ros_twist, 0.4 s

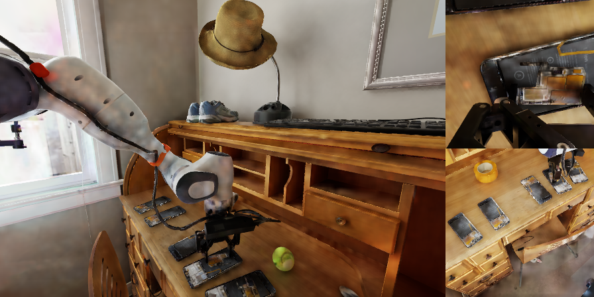R 624 -318 184, 0 0 -100, -82 58 0, 69. Camera 232 -642 638, 78 60 -19, 61 -79 0

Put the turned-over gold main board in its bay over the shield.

twist: {linear: {x: -0.017, y: 0.005, z: 0.053}, angular: {x: 0.00, y: 0.01, z: -0.24}}
gripper: {position: 0.028}
